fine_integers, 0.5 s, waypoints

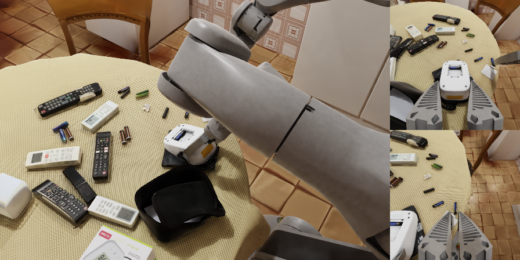R 628 -173 50, 34 3 -94, 9 -100 0, 20. L 527 -7 63, 50 5 -87, 10 -99 0, 93. Camera 90 507 865, 44 -50 -75, -75 -66 0
62771,-17349,5018,-30765,-1352,-5385,1979,52720,-714,6327,-30010,-1487,-8070,9288

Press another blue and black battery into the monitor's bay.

62769,-17615,4639,-30798,-792,-5301,2100,52733,-667,6344,-29997,-1513,-8067,5256
